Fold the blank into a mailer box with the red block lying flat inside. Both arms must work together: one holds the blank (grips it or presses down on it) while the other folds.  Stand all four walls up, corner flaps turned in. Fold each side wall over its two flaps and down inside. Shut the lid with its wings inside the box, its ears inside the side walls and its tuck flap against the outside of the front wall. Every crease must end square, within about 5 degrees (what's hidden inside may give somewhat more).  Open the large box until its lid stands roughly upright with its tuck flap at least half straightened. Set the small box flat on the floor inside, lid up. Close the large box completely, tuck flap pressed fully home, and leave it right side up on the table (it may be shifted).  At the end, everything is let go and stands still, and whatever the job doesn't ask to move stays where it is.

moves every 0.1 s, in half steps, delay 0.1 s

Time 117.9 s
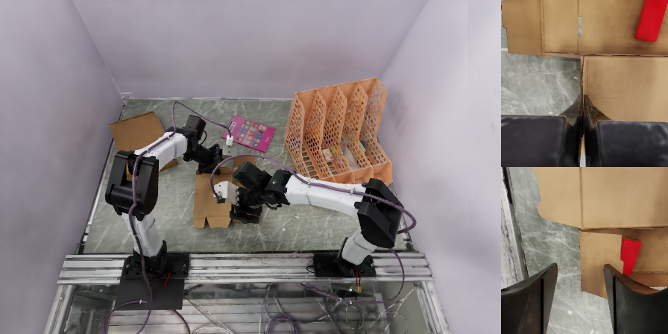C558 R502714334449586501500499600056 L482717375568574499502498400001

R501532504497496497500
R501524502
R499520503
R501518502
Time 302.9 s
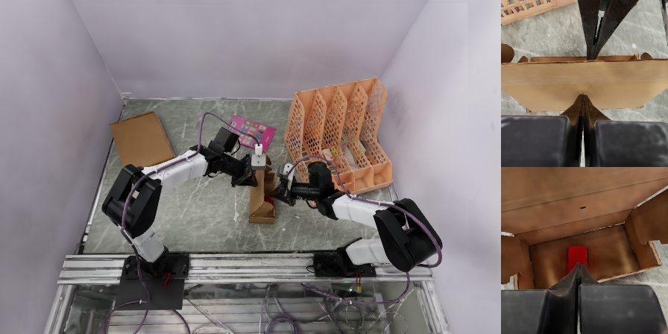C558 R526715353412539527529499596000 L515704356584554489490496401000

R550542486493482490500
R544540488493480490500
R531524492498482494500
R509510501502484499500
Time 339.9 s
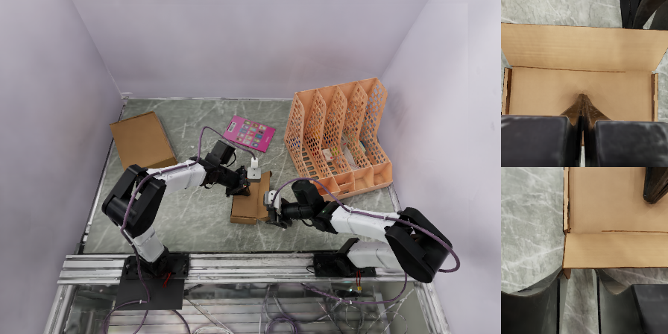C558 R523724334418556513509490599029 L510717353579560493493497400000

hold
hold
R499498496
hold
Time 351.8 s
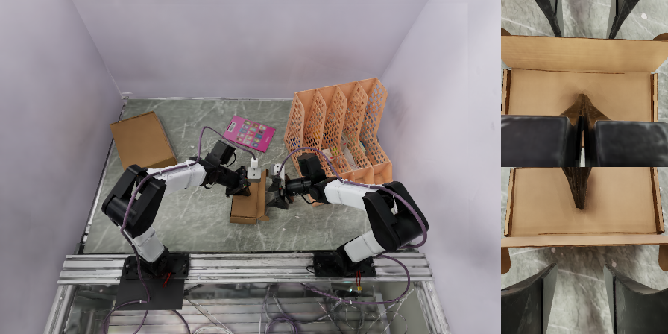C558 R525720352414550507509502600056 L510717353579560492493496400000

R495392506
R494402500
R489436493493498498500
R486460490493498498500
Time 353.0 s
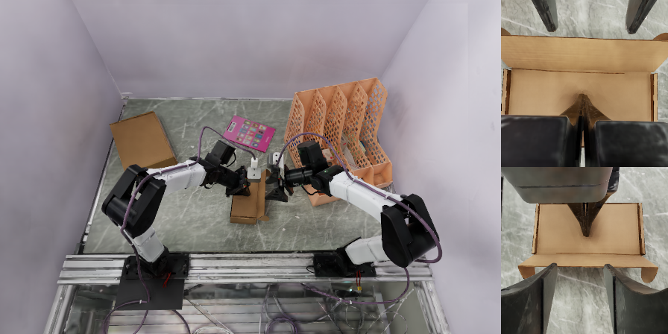C558 R521704352413549505507502600056 L510717353579560492493496400000

R490482516504506501500
R492482515504506501500
R492482515504506501500
R492482513504506499500
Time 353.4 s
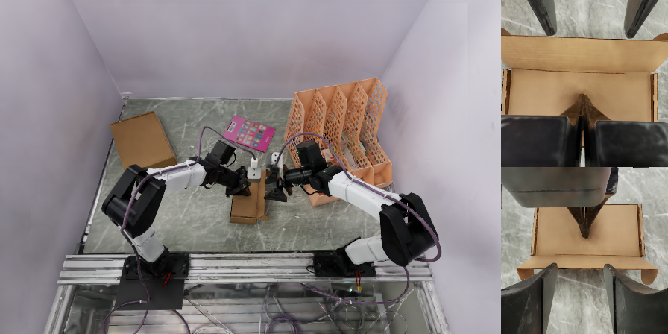C558 R520705352413549505507502600056 L510717353579560492493496400000

R493482511
R495484510
R498490507
R501496502
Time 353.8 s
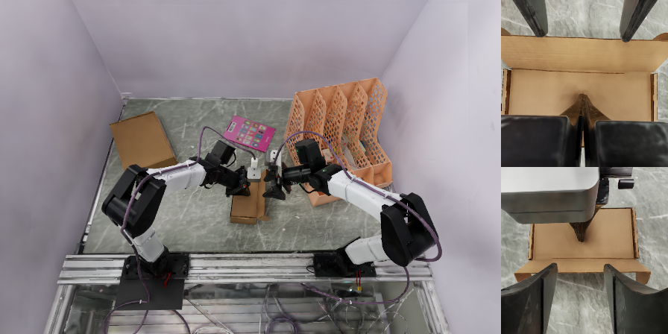C558 R519703354413549508509500600056 L510717353579560492493496400000

hold
hold
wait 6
R501510497
R501522497
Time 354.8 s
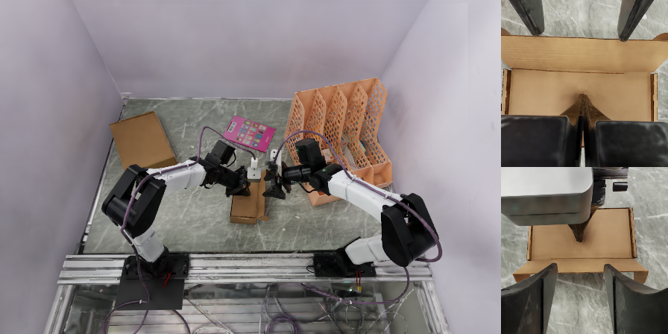C558 R519702354413549509510500600056 L510717353579560492493496400000

R503534497
R508546498
R513560494
R517566495
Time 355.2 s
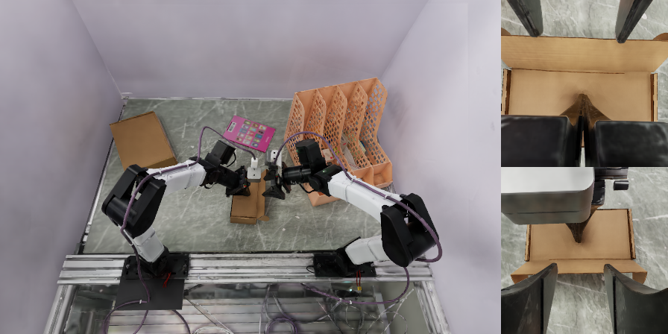C558 R519703354413548509510499599056 L510717353579560492493496400000

R519568494
R522564497
R520554496
R519554494
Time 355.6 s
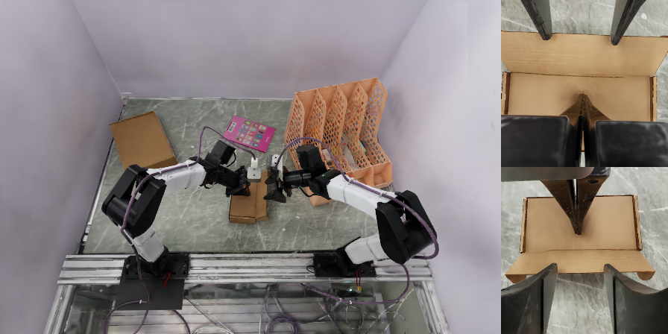C558 R521709354413549510511499599056 L510717353579560492493496400000

R517548493
R517544493
R513544489
R510542491
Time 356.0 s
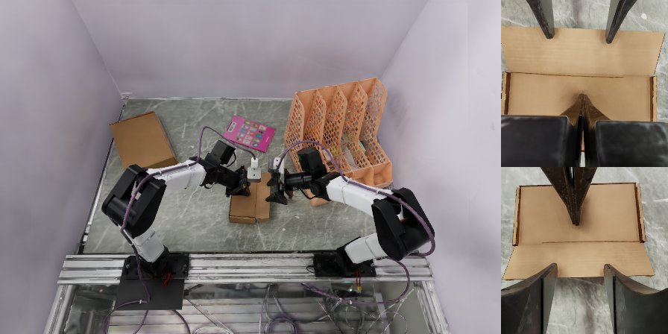C558 R523713354414549510511499599056 L510717353579560492493496400000

R507542489496496501500
R507542489496496501500
R507540489496496501500
R507536489
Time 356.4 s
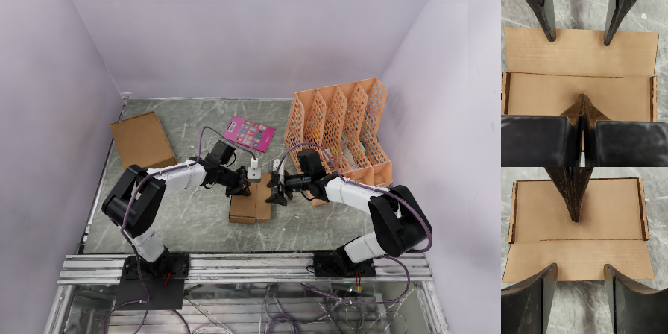C558 R523715354413549510510499599056 L510717353579560492493496400000

R507536489
R507534489
R507532489
R509530489494498500500
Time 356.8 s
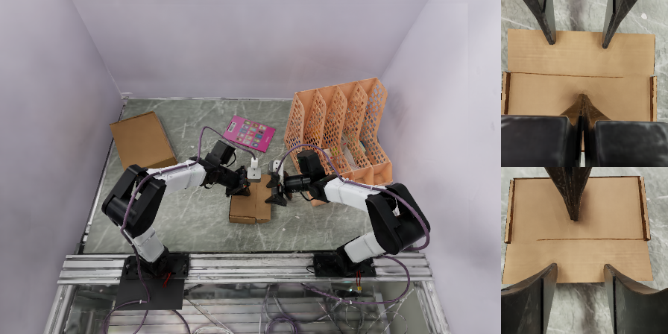C558 R523717355413549510510498599056 L510717353579560492493496400000

R508528487494498500500
R508528487494496500500
R510528486494496500500
R508526487496498499500
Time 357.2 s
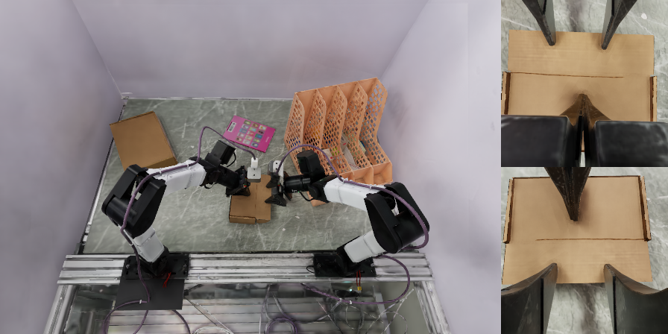C558 R523717355413548510510498599056 L510717353579560492493496400000

R506514492
R499502496
R497496503
R499496503
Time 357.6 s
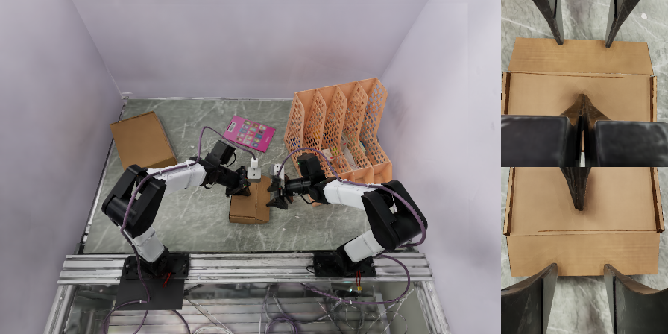C558 R524721353413549508509501600056 L510717353579560492493496400000

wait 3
R498502501
R498504501497498499500
R498508501
R496510501
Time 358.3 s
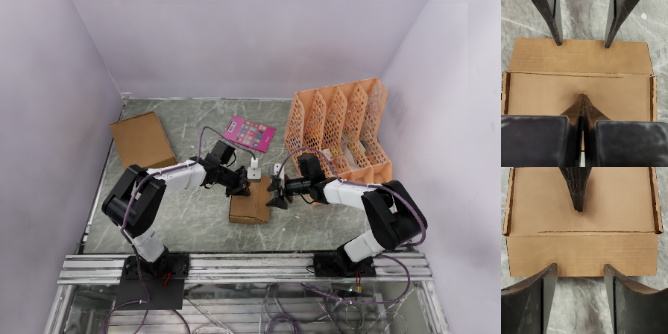C558 R524721353413549508509500600056 L510717353579560492493496400000

R495508504
R493506504
R491504505
R491504505
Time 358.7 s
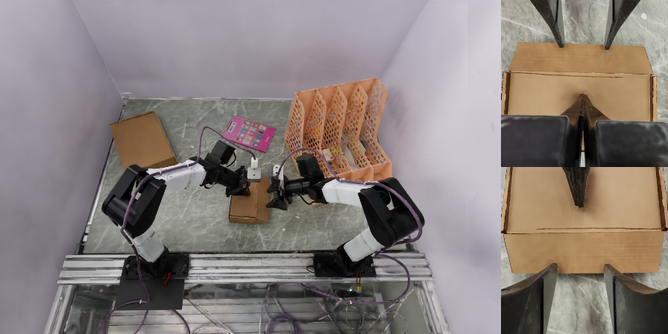C558 R524723353413550506509502600056 L510717353579560492493496400000

R491506505
R492508502
R492506501
R494504500
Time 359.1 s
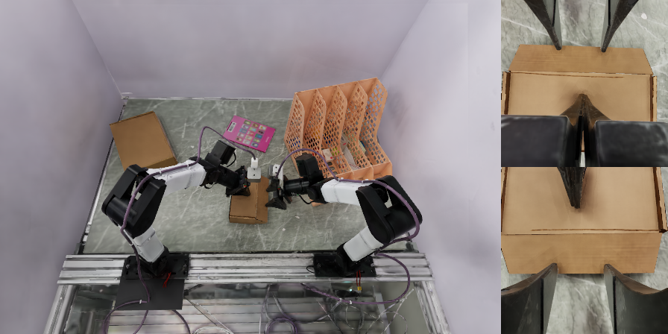C558 R523724354413549507508501600056 L510717353579560492493496400000

R495504497
R497504497
R497504497
R497504497
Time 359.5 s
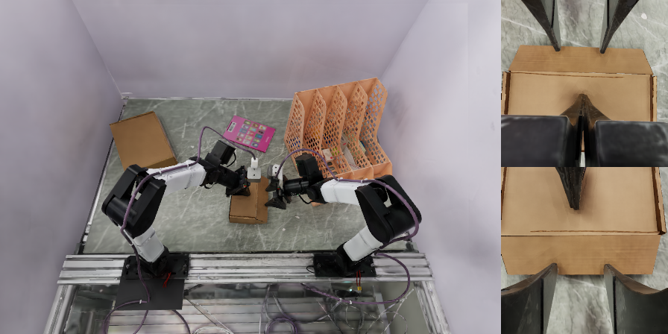C558 R523724354413549507508500600056 L510717353579560492493496400000

R499504498
hold
hold
hold
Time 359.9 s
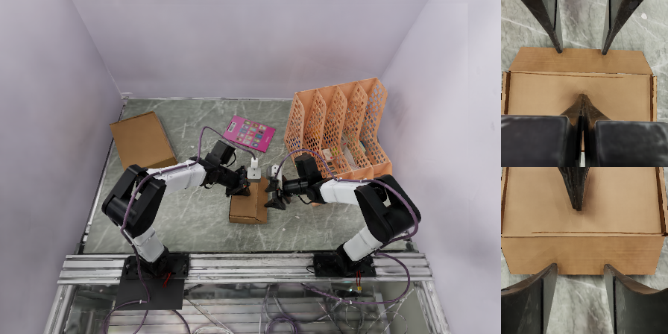C558 R522724353413549506508501600056 L510717353579560492493496400000

R496504501
R492508502
R488510502
R486512502
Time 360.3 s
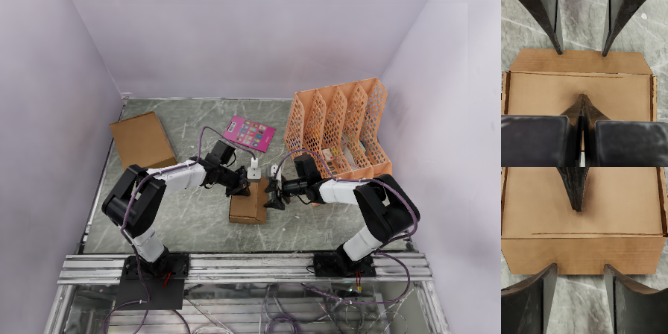C558 R522724353413549506508502600056 L510717353579560492493496400000

R485508505
R485508505
R485504507
R483502507
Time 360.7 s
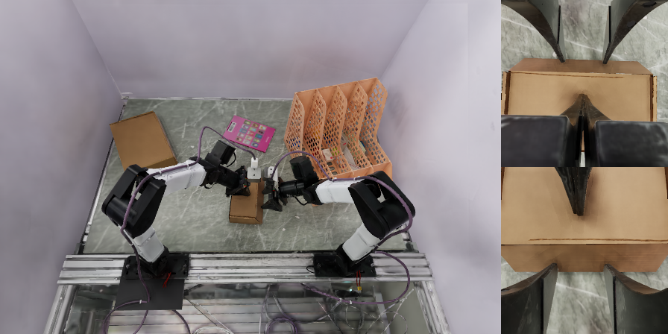C558 R519726353413549506508502600056 L510717353579560492493496400000

R483500507
R484498509
R487496511
R489494512
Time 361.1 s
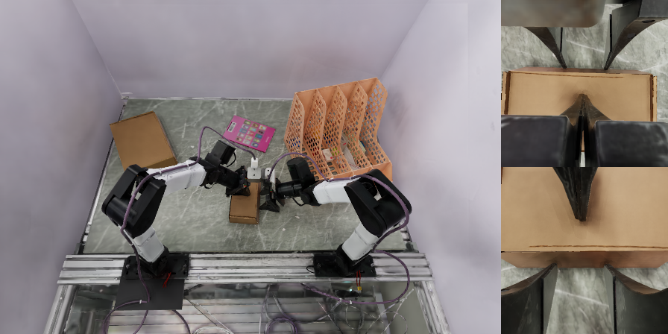C558 R518728352413550505508503600056 L510717353579560492493496400000

R492492513505502503500
R492490513507502502500
R493490513505502503500
R495492510
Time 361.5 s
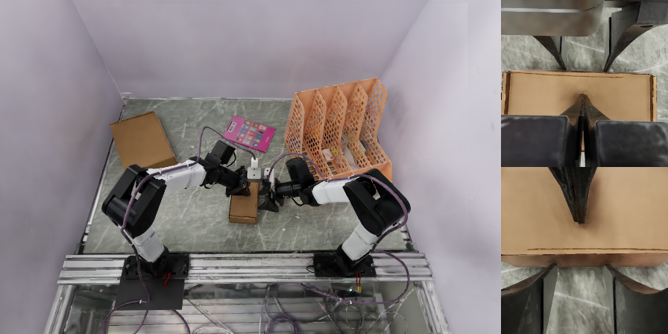C558 R517728353413550506508502600056 L510717353579560492493496400000

R497492509
R496494508
R496494508
R497494505
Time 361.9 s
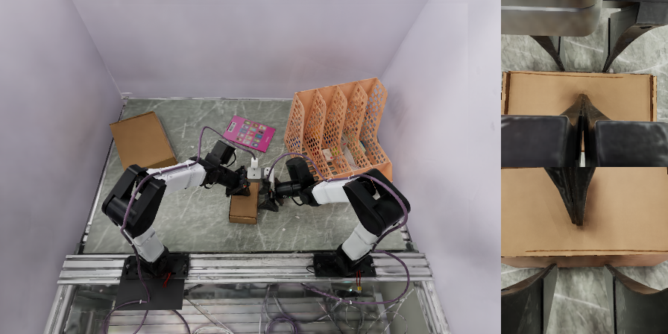C558 R517728353413549507509502600056 L510717353579560492493496400000

R497496505
R497496505
R497496503
R497496503
hold
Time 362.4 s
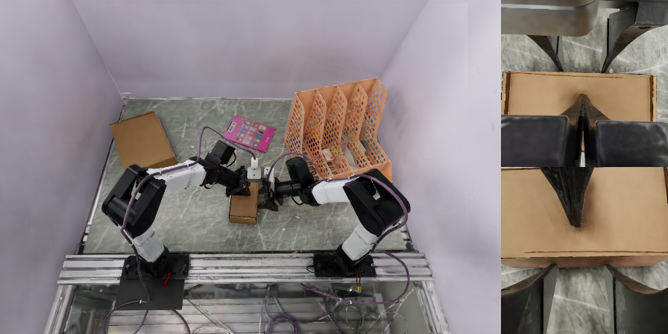C558 R516727354413549507509501600056 L510717353579560492493496400000

hold
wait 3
R500502500
R498504501501500504500
R496504499
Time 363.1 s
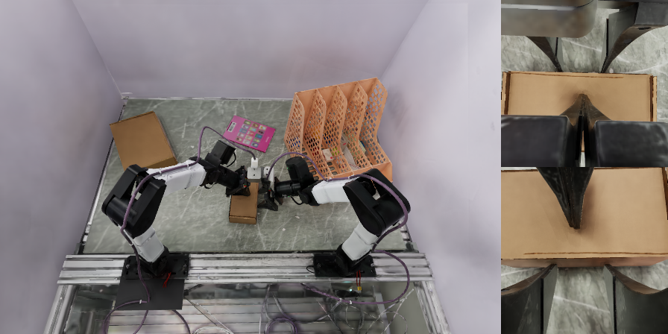C558 R516727354413549508509501600056 L510717353579560492493496400000

R494504500
R494504495
R496504495
R498506494
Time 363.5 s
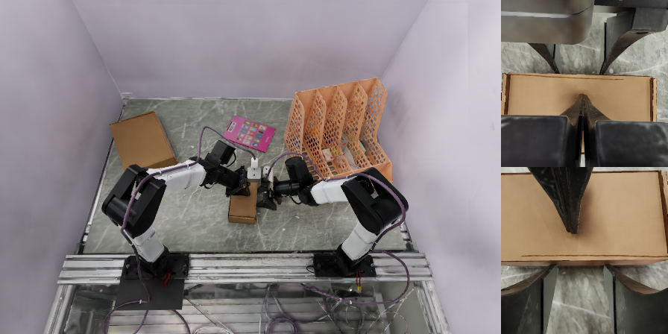C558 R515727355412547508509500600056 L510717353579560492493496400000

R501506496
R503506495
R503506497
R503506495
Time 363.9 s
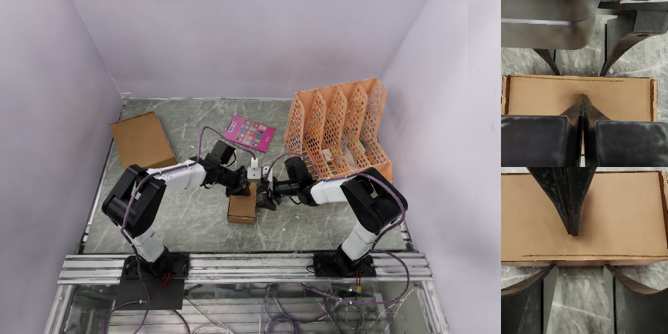C558 R514727355412547508509500600056 L510717353579560492493496400000

R503506495
R503506495
R503506495
R505506494
R505506494
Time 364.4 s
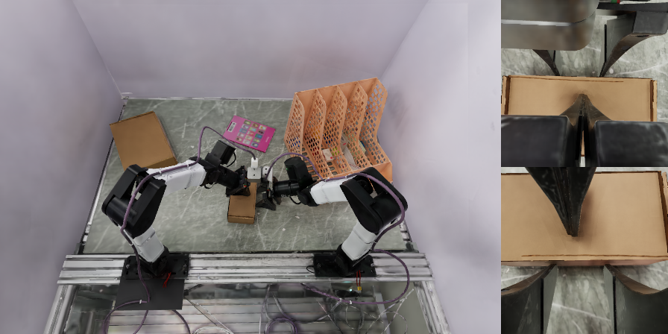C558 R514727355412547508509500600056 L510717353579560492493496400000

R505504494
R503504495
R503502497
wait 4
R510494499 L494486500500500500540
R520490498 L488474502500500500540
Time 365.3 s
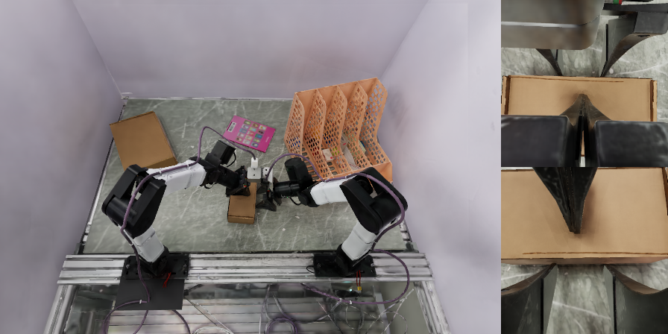C558 R515727354412547508509500600056 L510717353579560492493496400003

R529484497 L483460499500500500540
R535476497 L480448502502500499540
R534466495502498499500 L465428515504490501540
R532462488501500496500 L452412526504482501527
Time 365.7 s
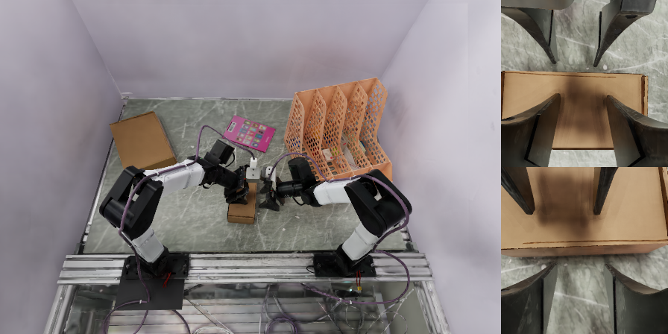C558 R518726354413548510511501599056 L508715352578562491493494400067

R524470484 L455422525504482501506
R526470483498502494500 L449424525503478503500
R531474486497504490500 L446428521500474506500
R530480488497506490500 L451442518498476507500
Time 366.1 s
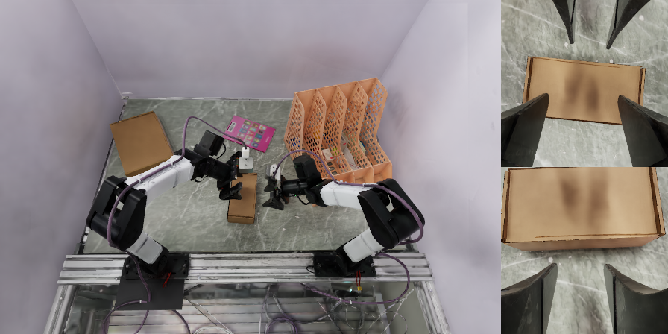C558 R521722353413549510512500599056 L503706355579561498500497400083

R533474492499506490500 L443442526499468504500
R536472493498508488500 L438448530497462505500
R530478497499508490500 L428450537497454505500
R520480502502504493500 L423446543497450505500
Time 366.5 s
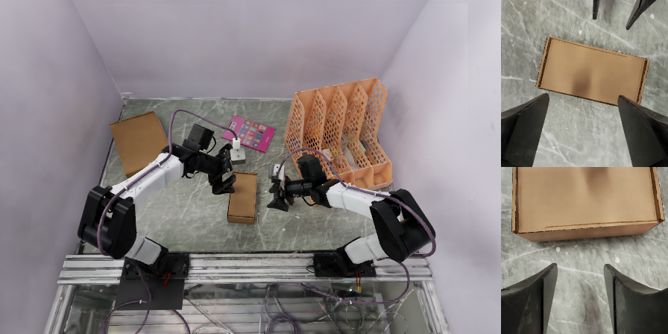C558 R525718350416553512515502599056 L494699359576564510515497401083

R509486508 L426442544499448504500
R505490509 L424440545499448503500
R504486513 L423442543499446503500
R502484514 L423444543499446503500
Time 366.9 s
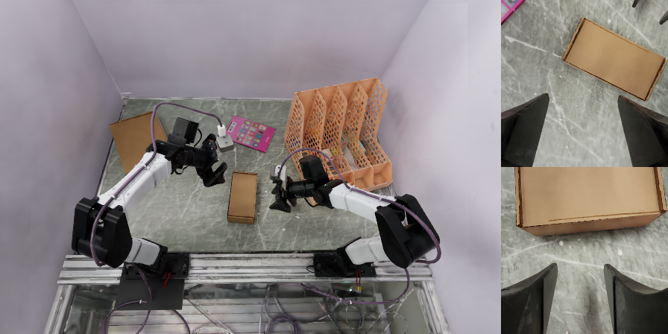C558 R527718349417555512516503599056 L485694364571566524535497406083

R500484515 L423444543499446504500
R497486511 L423442543499448504500
R499490504 L422442544499446504500
R501494502 L419442542501446504500
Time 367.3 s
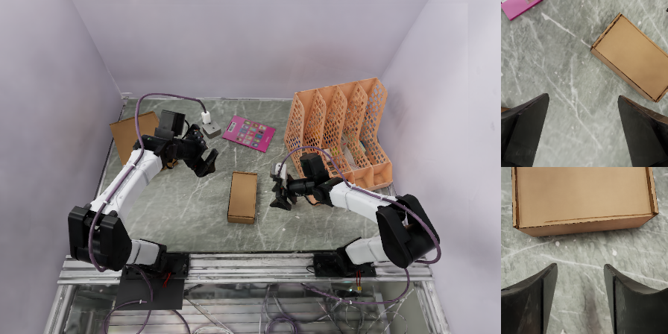C558 R527717351418555513516501599056 L473687371560568541559497419083

L418444541501446504500
L418446539501446502500
L415452537501444502500
L413462536501442502500
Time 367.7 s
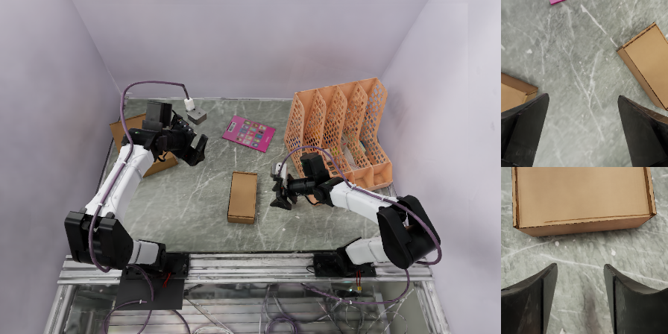C558 R527716351418555514516500599056 L462681377547569554577498436083

L412470532501442502500
L410472533500440500500
L410470535502440499500
L409470537504440501500
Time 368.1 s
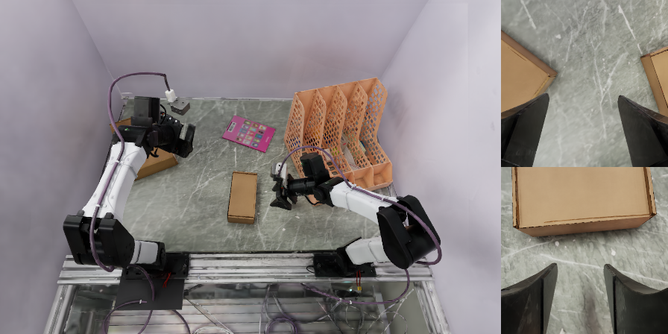C558 R527716351418555514516500599056 L452679381533570563589498454083

L410474539504440501500
L410474539503440501500
L408470542504438501500
L406468540507438502500
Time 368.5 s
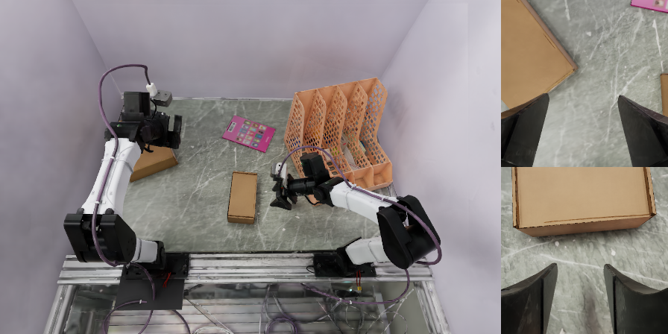C558 R527716351418555514516500599056 L439677385513571569598499482083

L405470537507438502500
L404470535505438503500
L427472527505452503500
L432474524504456501500
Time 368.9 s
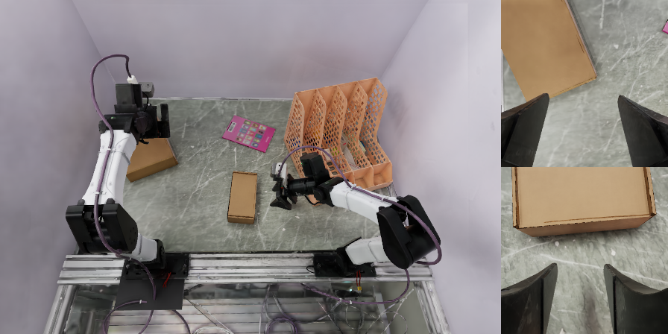C558 R527716351418555514516500599056 L428675391495571571600500507083

L438478517504460501500
L435476519504460501500
L446480515505466503500
L451482511505470503500
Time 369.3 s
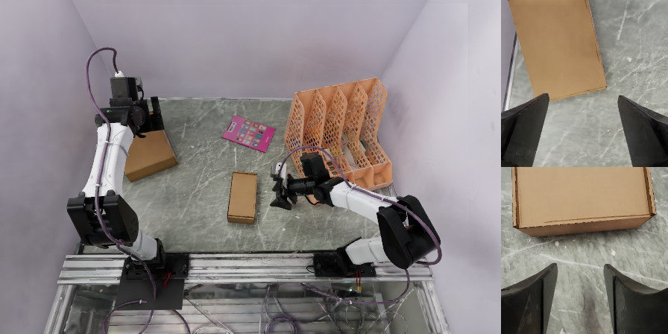C558 R527716351418555514516500599056 L421673393484571569597500523083

L457482509505472503500
L457478511505474503500
L458478513505474503500
L459480511503476503500
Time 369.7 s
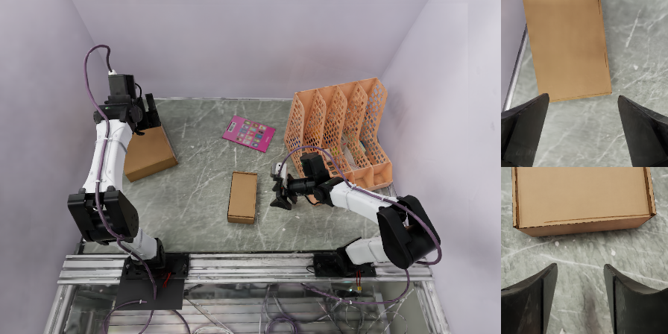C558 R527716351418555514516500599056 L418673395478571567595500531083

L459482509503476503500
L459482509503478503500
L464482505505480503500
L470484505505484503500
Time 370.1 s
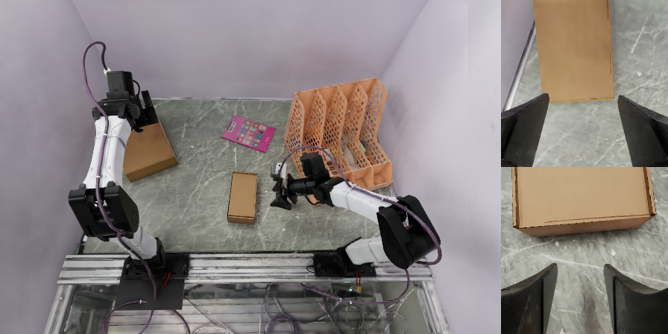C558 R527716351418555514516500599056 L415673396473571565593500537083

L476484503505486503500
L478484503505488503500
L478484503503490503500
L478484505503490503500
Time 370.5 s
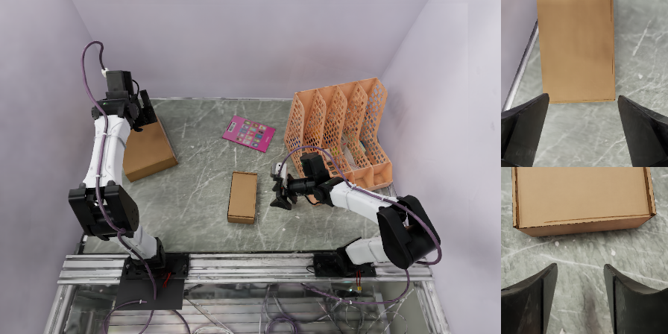C558 R527716351418555514516500599056 L414672396472571565592500540083

L482486504503492503500
L488492502503494501500
L496498499
hold
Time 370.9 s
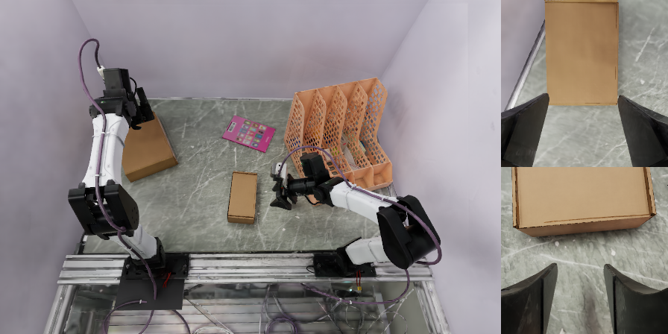C558 R527716351418555514516500599056 L412671396468569565590501543083

hold
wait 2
L489512525
L478528549
L473536561
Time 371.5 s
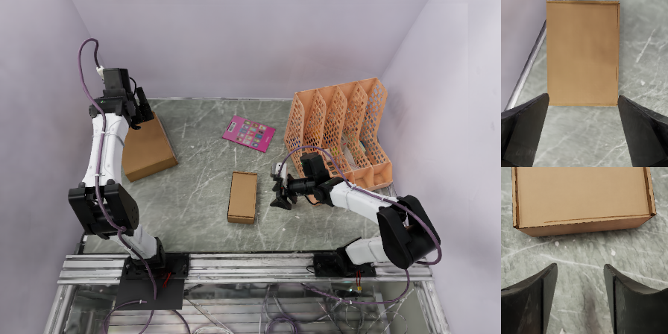C558 R527716351418555514516500599056 L411671397468569564590501544083

L470542572503502501500
L475536579507504502500
L477520579511506503500
L474520584514508504500
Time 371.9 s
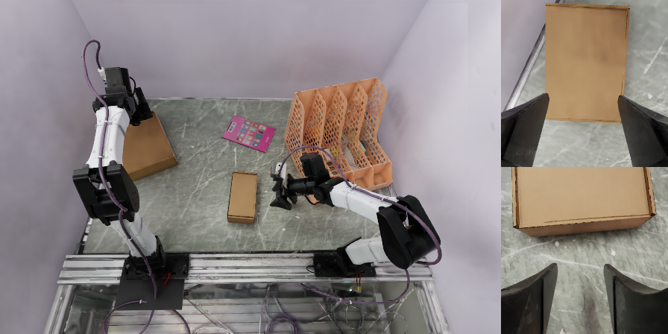C558 R527716351418555514516500599056 L406680406466572561588502547083

L472522584511508503500
L475520579511508503500
L473526582509508503500
L473530582509508503500
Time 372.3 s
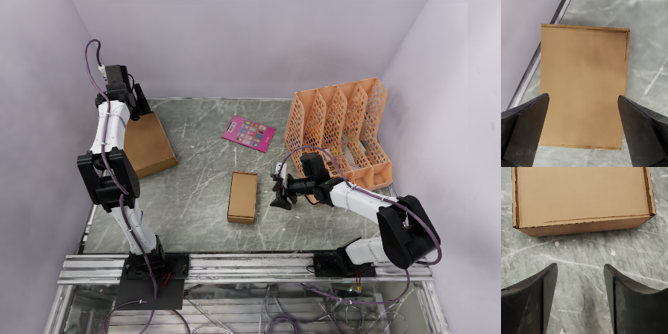C558 R527716351418555514516500599056 L401686416466571562588501548083

L477524579509508503500
L473526582509508503500
L473528580508508504500
L476524577509508503500
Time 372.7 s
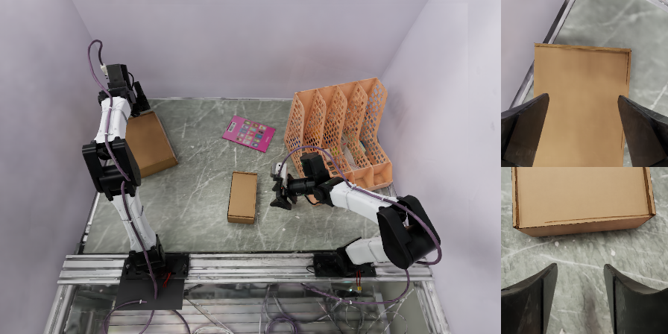C558 R527716351418555514516500599056 L396693427465570563588501548083

L474530577507508502500
L474532577507508502500
L475528573507508502500
L476542564503508501500
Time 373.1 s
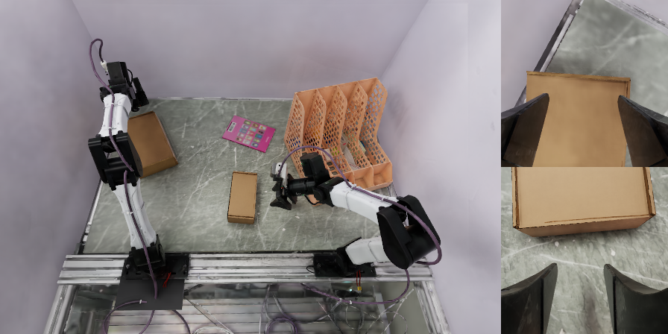C558 R527716351418555514516500599056 L391698439464567565588500548083

L477552560501508502500
L486540542498508501500
L487550540496510501500
L488550535496510499500
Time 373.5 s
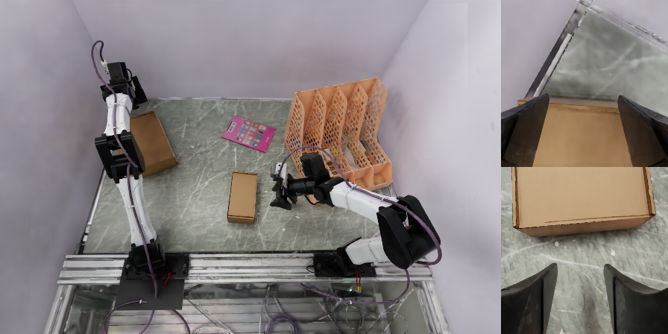C558 R527716351418555514516500599056 L387705448463566566587500549083

L488538535498510501500
L494544521496508499500
L500550506493508498500
L504544505496508499500
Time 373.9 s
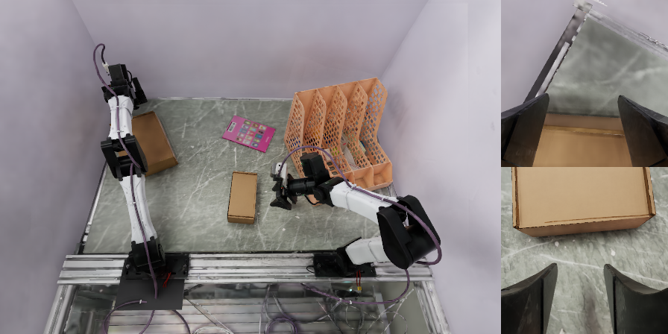C558 R527716351418555514516500599056 L384711453463566566587500549083

L503538510498508501500
L503540510498508501500
L504542507498508501500
L504544505498508501500
